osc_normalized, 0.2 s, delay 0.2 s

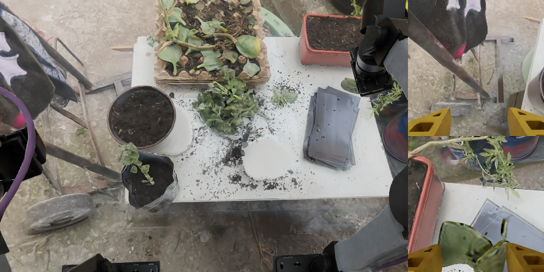R 415 -362 143, 25 -46 -85, -97 -15 -21, 47. L 230 334 261, 66 24 -72, 34 -94 0, 43. Camera 62 43 719, 35 -4 -94, -4 -100 2

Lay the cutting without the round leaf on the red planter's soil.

[0.100, -0.002, 0.010, -0.027, 0.015, 0.079, 0.00, 0.000, 0.000, 0.000, 0.000, 0.000, 0.000, 0.05]
